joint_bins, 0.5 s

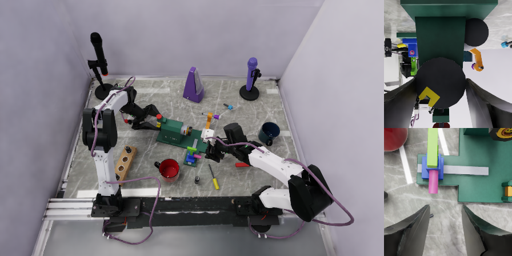R joints 31 73 35 -9 -32 -34, 228 -90 97, 24 75 -62, 97 -24 8, 47. L joints -5 125 96 -71 42 -75, 369 146 110, -17 -66 -73, 96 -27 1, 67. Camera -165 17 978, 51 -4 -86, -2 -100 3

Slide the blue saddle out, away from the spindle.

123 141 156 52 173 79 133 128 135 138 116 129 128 154
